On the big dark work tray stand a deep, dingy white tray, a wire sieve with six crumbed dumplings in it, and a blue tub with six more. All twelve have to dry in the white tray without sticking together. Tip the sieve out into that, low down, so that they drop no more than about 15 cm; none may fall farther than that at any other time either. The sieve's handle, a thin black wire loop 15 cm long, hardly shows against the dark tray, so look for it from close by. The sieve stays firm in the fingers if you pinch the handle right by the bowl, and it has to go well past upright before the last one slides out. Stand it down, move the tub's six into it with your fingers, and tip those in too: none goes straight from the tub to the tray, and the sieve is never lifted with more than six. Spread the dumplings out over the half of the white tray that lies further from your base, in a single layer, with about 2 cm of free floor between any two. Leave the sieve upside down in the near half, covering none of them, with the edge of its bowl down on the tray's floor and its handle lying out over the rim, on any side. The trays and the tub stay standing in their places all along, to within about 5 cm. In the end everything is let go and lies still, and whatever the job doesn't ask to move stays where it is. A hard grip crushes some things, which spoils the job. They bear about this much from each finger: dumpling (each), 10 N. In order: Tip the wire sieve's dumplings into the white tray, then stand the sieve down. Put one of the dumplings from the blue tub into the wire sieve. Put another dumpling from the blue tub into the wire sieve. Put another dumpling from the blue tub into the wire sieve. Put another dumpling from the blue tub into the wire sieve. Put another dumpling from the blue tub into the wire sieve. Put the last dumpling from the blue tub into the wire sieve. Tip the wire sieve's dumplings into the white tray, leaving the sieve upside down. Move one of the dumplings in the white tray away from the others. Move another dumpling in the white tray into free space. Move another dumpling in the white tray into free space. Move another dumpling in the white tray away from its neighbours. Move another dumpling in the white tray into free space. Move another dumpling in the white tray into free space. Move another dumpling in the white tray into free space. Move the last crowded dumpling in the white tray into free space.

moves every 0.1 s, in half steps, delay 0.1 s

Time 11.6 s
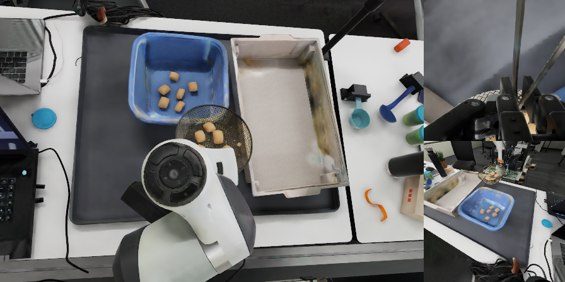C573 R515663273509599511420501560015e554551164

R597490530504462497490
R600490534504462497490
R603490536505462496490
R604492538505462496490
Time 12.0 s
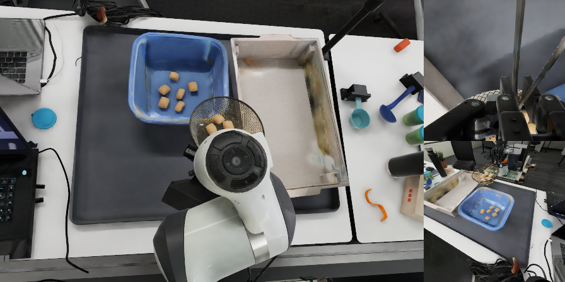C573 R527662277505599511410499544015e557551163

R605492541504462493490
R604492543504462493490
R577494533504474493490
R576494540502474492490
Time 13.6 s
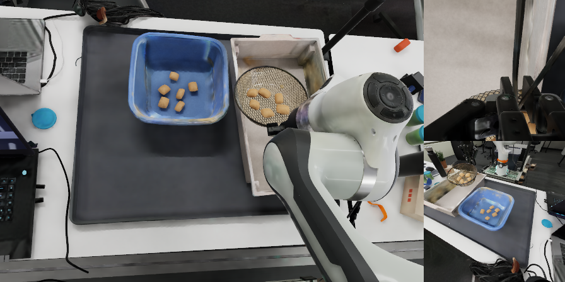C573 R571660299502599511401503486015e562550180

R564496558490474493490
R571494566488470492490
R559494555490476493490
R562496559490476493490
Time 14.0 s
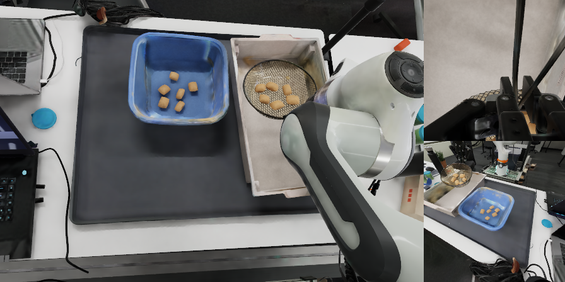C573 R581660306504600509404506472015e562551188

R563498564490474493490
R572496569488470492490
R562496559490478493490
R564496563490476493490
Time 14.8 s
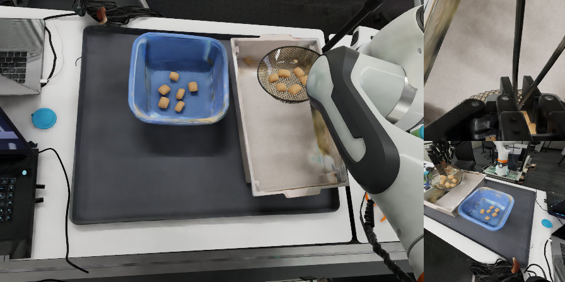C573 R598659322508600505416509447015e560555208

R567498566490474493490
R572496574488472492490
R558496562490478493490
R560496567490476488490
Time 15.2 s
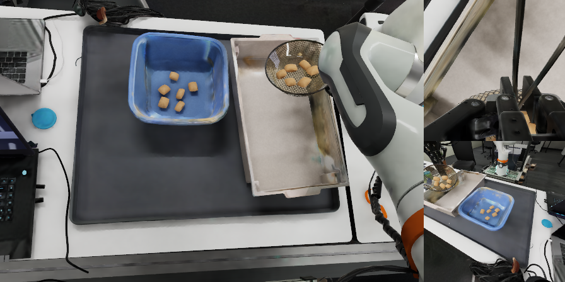C573 R607658330511599504424511436015e559560218

R560494572490472484490
R554494566490474484490
R553492563489474478490
R553490559488474471490
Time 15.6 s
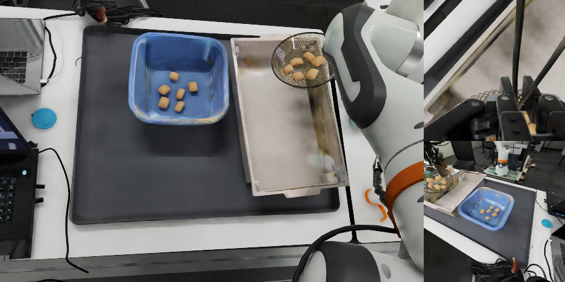C573 R613658338516599504434513426015e560565226

R548486552489472465490
R541482546491474461490
R530480538493474458490
R522478536495476453490
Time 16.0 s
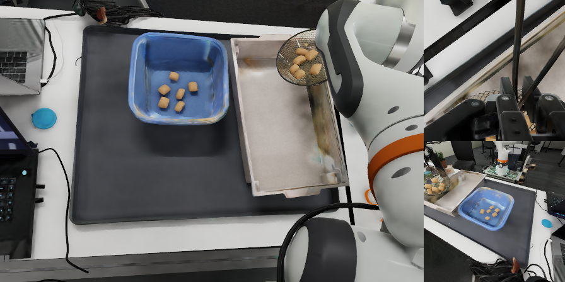C573 R618657345530595503448518416015e559569231

R513476532497476449490
R507478526500478448490
R499480520502482449490
R493482514502484449490
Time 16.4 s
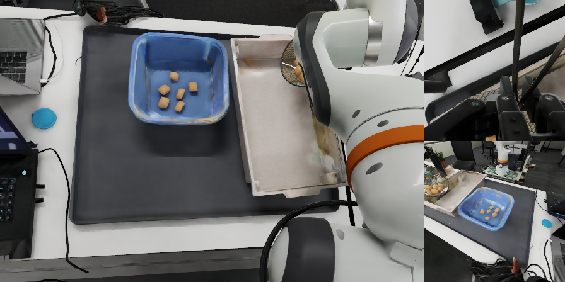C573 R619653349550586506466526409015e555570232

R486482511503484450490
R482480509503484450490
R471480508504486448490
R465478507505486446490
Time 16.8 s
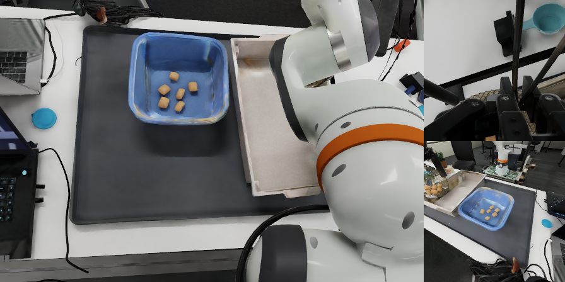C573 R616651351569572510483530406015e549569232

R453476507505488446490
R445476505504488444490
R440476503503492443490
R437476503504492441490
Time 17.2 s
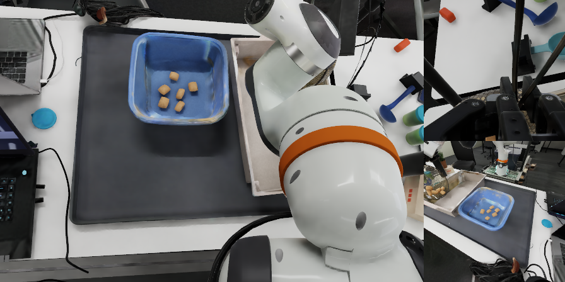C573 R607649352583553517499531405015e541570231

R442478504505494439490
R448480505507496438490
R461486507508498437490
R470492509510500438490
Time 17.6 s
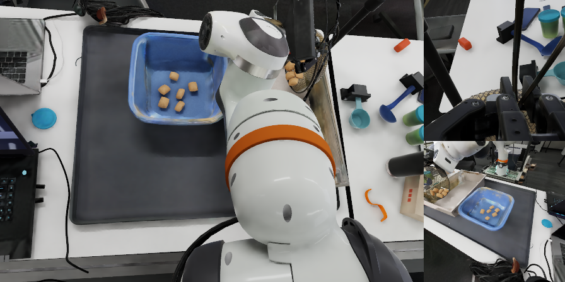C573 R597648352593530520511527404015e532573232

R478494511510500438490
R483494516512500443490
R485490519511498449490
R488486523512498455490
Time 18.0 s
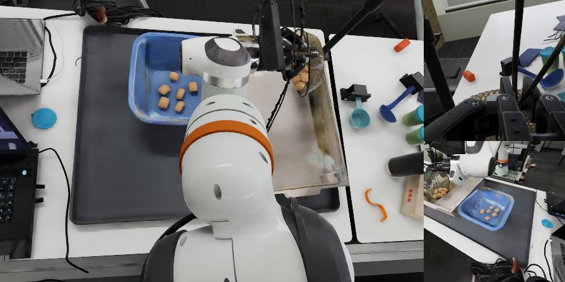C573 R593651350598506519517523404015e523582235

R488484523512498459490
R489482521513498462490
R487484520513496462490
R488484519512496468490
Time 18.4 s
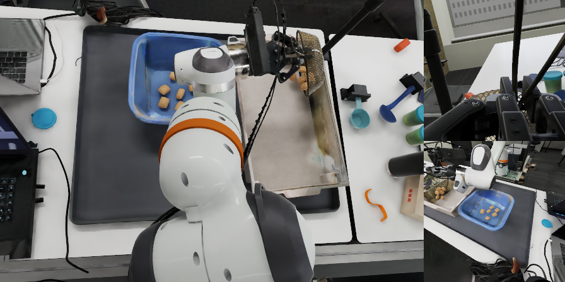C573 R591653351598491518520520404015e518590239

R491484518511496474490
R493482517512496481490
R496478516512494486490
R497478514511494488490
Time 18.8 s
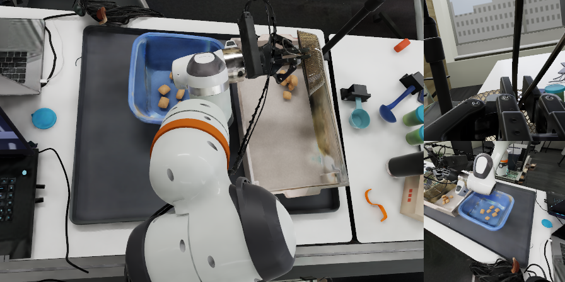C573 R590653352597484518521519404015e516595241

R498478512510496489490
R498484508508496493490
R499492506505498494490
R500498504
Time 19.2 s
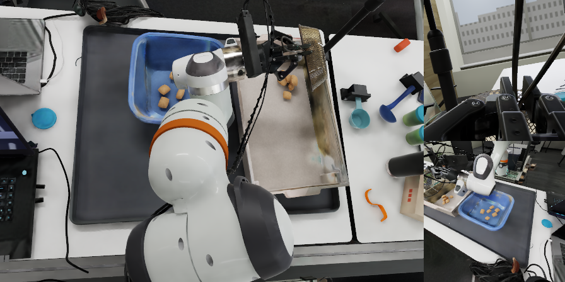C573 R590651353596479519524521405015e515595241

hold
hold
hold
hold
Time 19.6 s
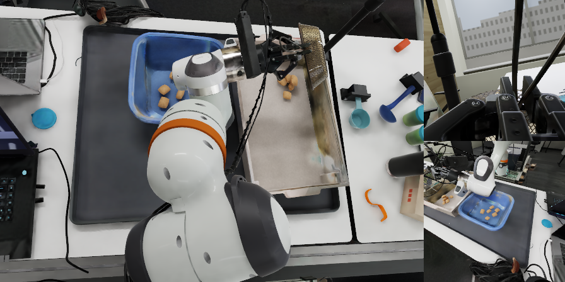C573 R590651353595477520525522406015e515596241

hold
hold
hold
hold
hold
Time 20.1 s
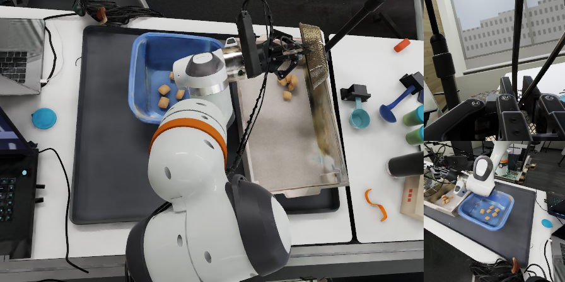C573 R590650353595477519525522406015e516596241

hold
R504492493497502519490
R509482487498504535490
R516476479496506552490
R519474472494508564490
R523480465493506571490
R521488459492506572490
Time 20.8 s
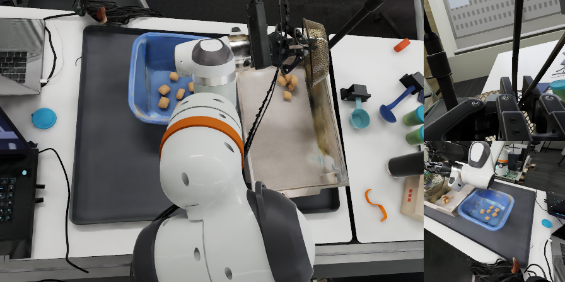C573 R592645353598492516518527405015e520588239

R516498456492504572490
R511506456491504570490
R505512455492502568490
R500514457494502569490
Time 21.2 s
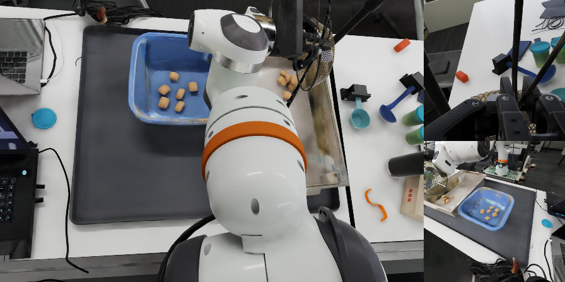C573 R597641350597522512505529405015e530575232

R495518457494502567490
R492518455497502566490
R486520454499502563490
R479522453500502561490
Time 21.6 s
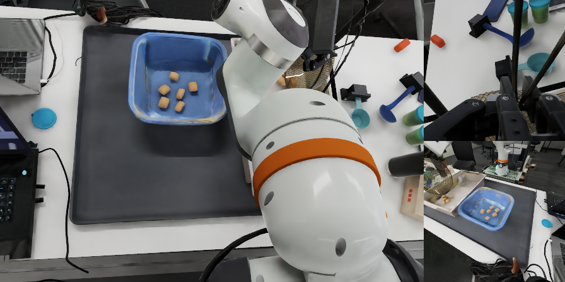C573 R599641345587548507492528404015e539567227

R472526449502504562490
R467528447503504563490
R461530441505506564490
R457530435506508562490
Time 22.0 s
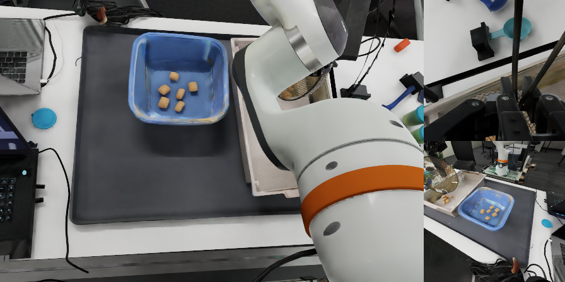C573 R599643338572569503479526406015e546562221

R447532428508510563490
R440534424511512562490
R431536419513514561490
R424536416514516559490
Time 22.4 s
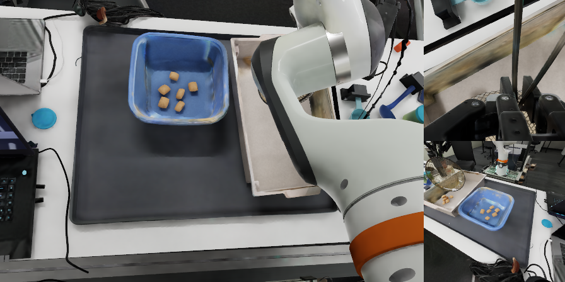C573 R595646329552585499464521409015e551557213

R417534412516518556490
R413534412518520552490
R426526430515516540490
R423524431516520535490
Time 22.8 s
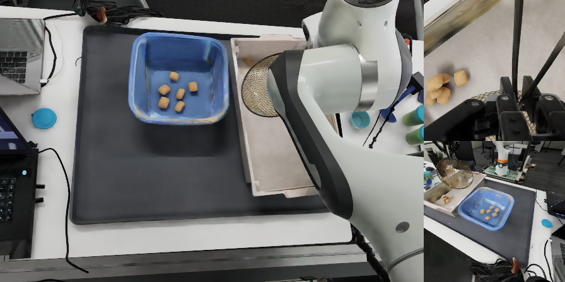C573 R588650318531595499451516414015e557553203

R419524431516524535490
R425524441516522531490
R420524436517524529490
R416522432517526529490
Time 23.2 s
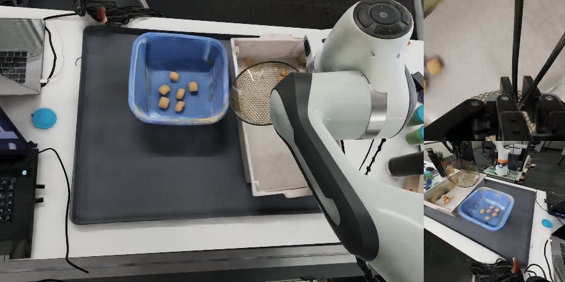C573 R580652310520598501440513421015e561551193

R416522432517526527490
R412520427517528527490
R408518425517532524490
R405518423517532524490
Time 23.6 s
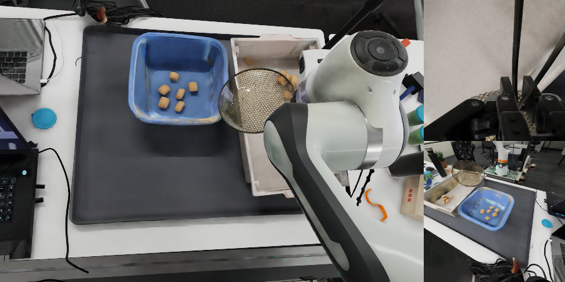C573 R572655301512599504430511430015e564550184

R403518422517534520490
R402518424518534518490
R403518422516536517490
R427512442513526514490
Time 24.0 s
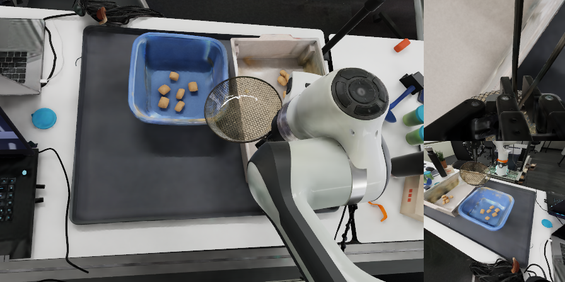C573 R560657292507599508419510442015e566551173

R428512443512528511490
R426512443512530511490
R417516439515534510490
R432514449513526509490
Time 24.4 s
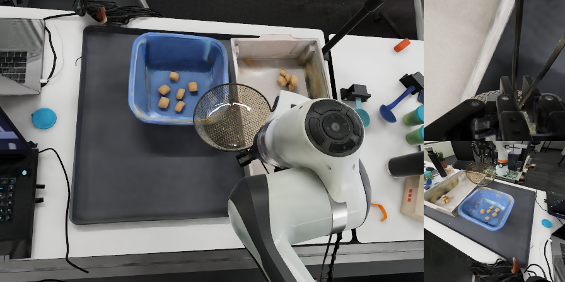C573 R551658284506599510411510455015e567552165

R431516446513528509490
R428514444512530511490
R418516441512534511490
R433514452511526510490
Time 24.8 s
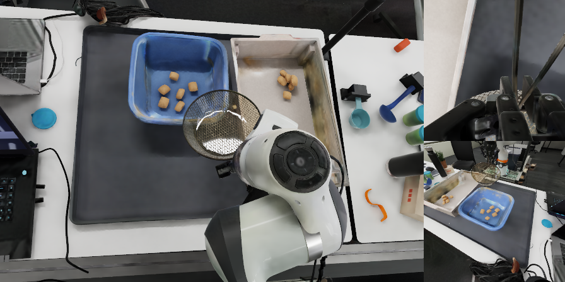C573 R541660278507599514406511468015e567553159

R428514451511528510490
R425516450510532512490
R414518444511536513490
R431514455510526512490
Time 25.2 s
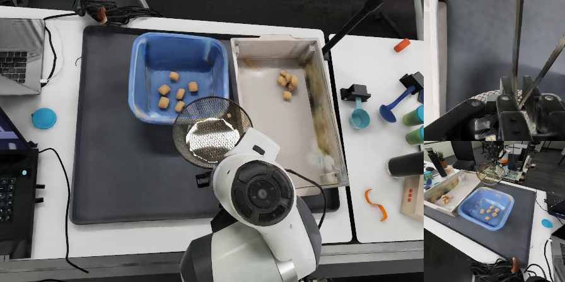C573 R532661272508598516402511482015e566554154

R429516454510528512490
R423516453510530512490
R411516449511536513490
R402520445511536513490
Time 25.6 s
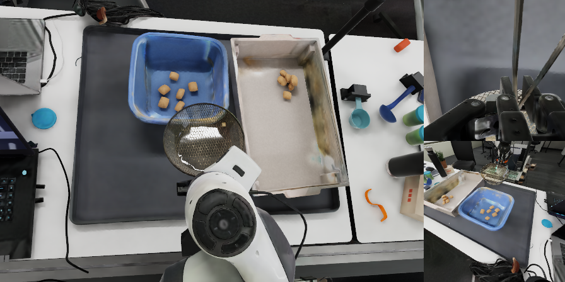C573 R523663266509598519401510496015e564555151

R401522444511538513490
R408522448510536512490
R410530451510538512490
R411538454510538512490
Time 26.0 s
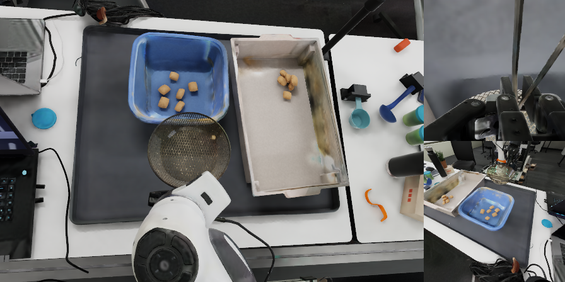C573 R510664259510597523401507514015e562555149

R426540464508532511490
R432556469506528510490
R437570474504528509490
R435584478505530507490
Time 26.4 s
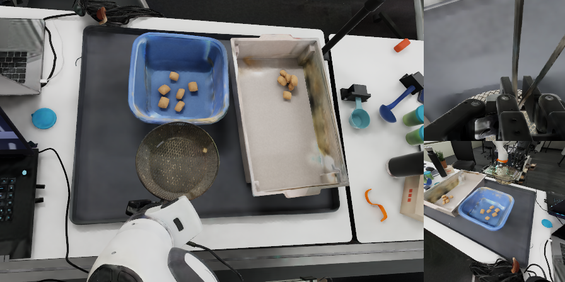C573 R500669254512596527404504529015e557555150

R450572483502524505490
R458578490502520505490
R462582496503518504490
R461592498504518505490
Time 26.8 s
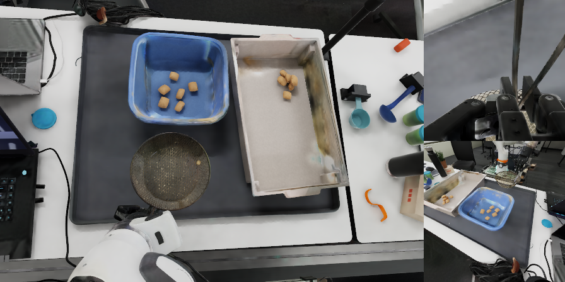C573 R493679251514595528408502540015e549553157

R466582496503516504490
R465580493500514504490
R467570494499512506490
R469564495499512506490
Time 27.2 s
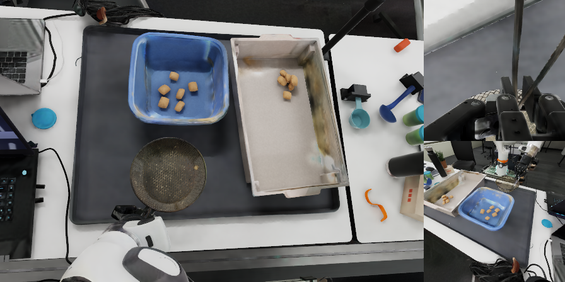C573 R491689251518594530411502546015e541552167

R471558494497510505490
R474546493497508505490
R477540492496506507490
R480534490496506507490
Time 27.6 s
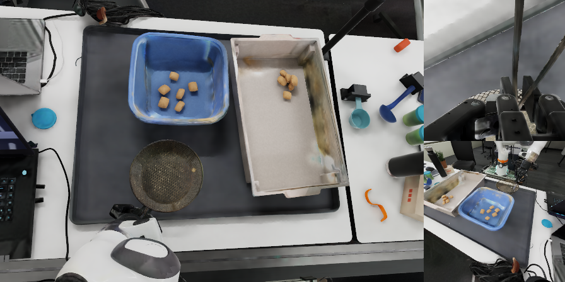C573 R488696251519593531413502549015e537552178

R485532490496504507490
R488530489497504505490
R490528488495502504490
R491528486495502504490
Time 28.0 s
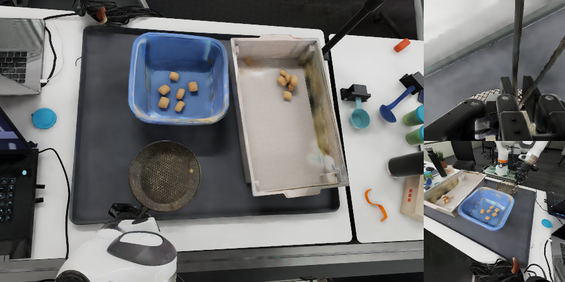C573 R487700251518593531414500550015e537552186

R493524487
R496520487
R496516487
R498512487
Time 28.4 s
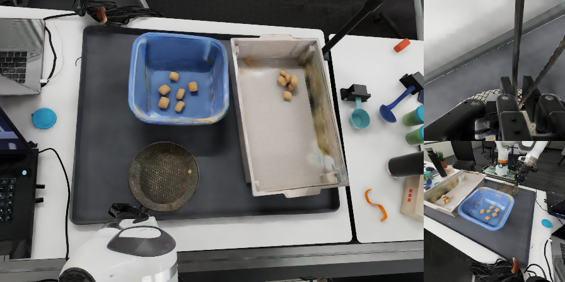C573 R486702251517594530414499550015e538552191

R499508488
R499508488
R501506489
R501506489
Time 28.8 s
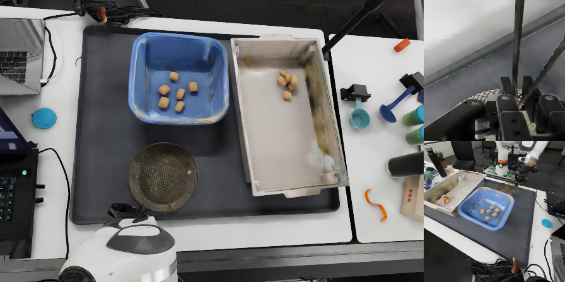C573 R486703251517594530414499551015e539552193

R502504492
R501504494
R503504495
R502504496
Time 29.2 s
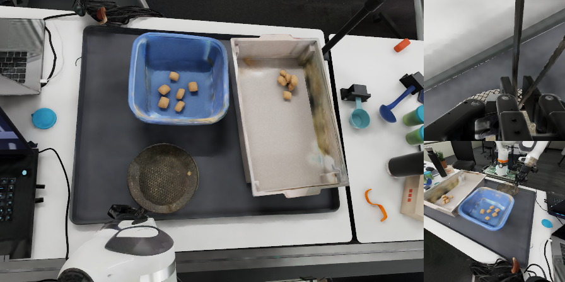C573 R486703250517594529414500551015e539553194

R502504496
R502504496
R502502496
hold
hold
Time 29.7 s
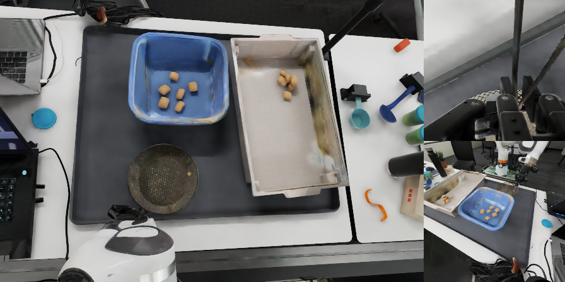C573 R486703250517594529414500551015e539553194

hold
R503500499500500500532
R503500499500500500532
R503500499500500500531
R500498500500500500522
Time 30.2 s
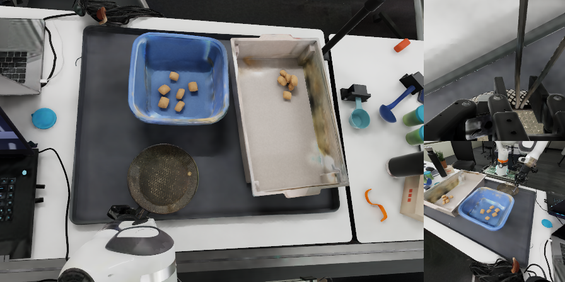C573 R486703250517594529414500551030e539553194

R490456488500500500512
R482416475
R480372474e512496269
R480330483512494499500e540502246
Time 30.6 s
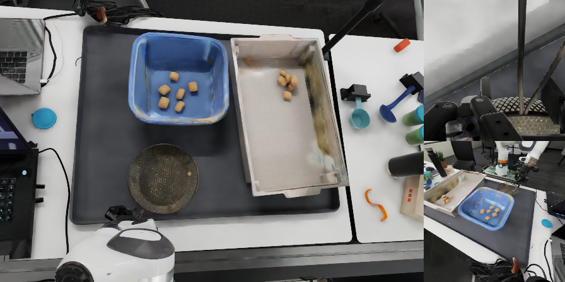C573 R485702246518596522416503554046e539552188

R487348495518492500500e547506288
R500382530515486501500
R521428558506484501500
R535464579495482502500
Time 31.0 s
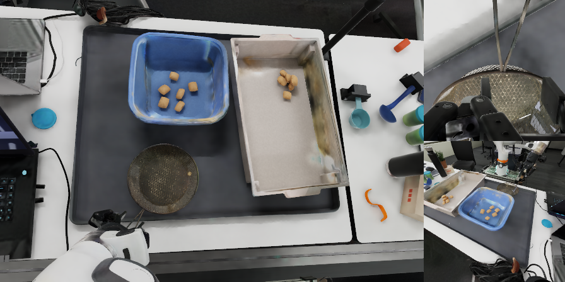C573 R482683247517594528414500551046e542552165

R536480591487482502500
R526484597487480504500
R515484598487478504500
R508484601488478505500
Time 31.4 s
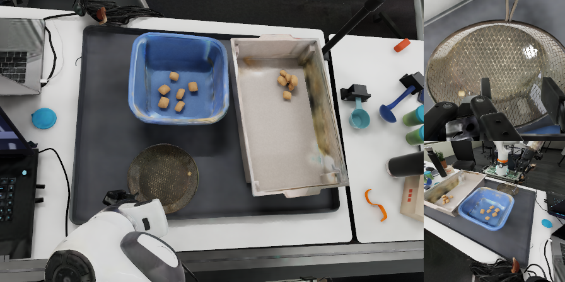C573 R489680258516595526411502546046e543551166

R507484603488478505500
R506484605488476505500
R507484607488476505500
R509482608489476503500
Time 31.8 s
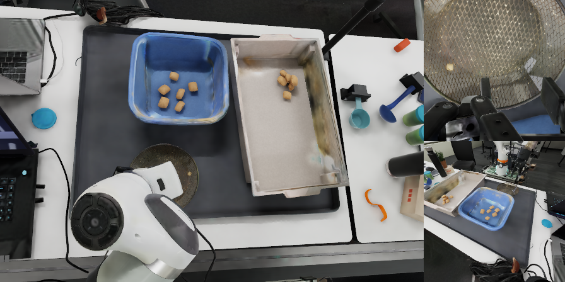C573 R493677272512597521408503539046e543550175

R510484607489476503500
R512484608489476503500
R514482607487478502500
R515482605488478501500
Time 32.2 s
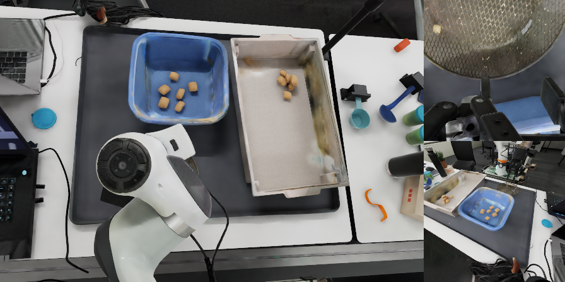C573 R496675286507598518405502530046e544551186

R515480605486478502500
R515482605486478502500
R514482604486478502500
R514482604487478504500
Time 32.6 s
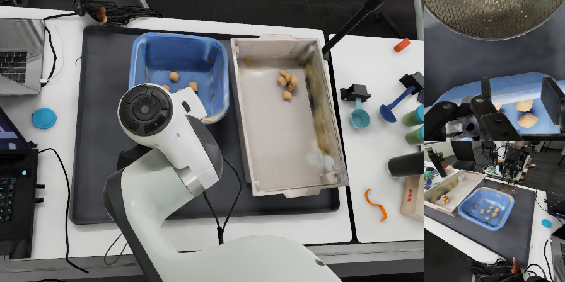C573 R500673300506599514402503521046e546552196

R511482605487478504500
R512482603487480504500
R511480605484480505500
R511480605484480505500
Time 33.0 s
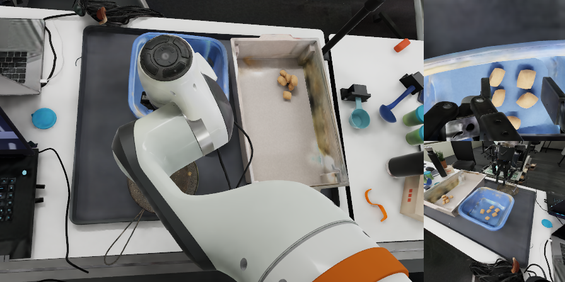C573 R504671313504599510401503513046e547555207

R508480601486480506500
R501486580488484505500
R499488567490484506500
R497488557491486504500
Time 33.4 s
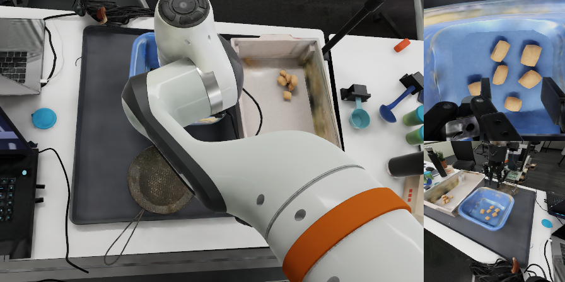C573 R507669326503600505400502506046e549559217

R497486553491486504500
R500484547494488503500
R500486543494490503500
R499488536494490503500
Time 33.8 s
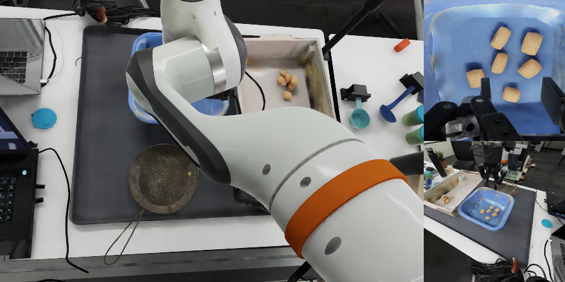C573 R508668332502600502400502502046e550563223

R499488533495492502500
R498488530496492503500
R499488529496492503500
R500488527496492503500
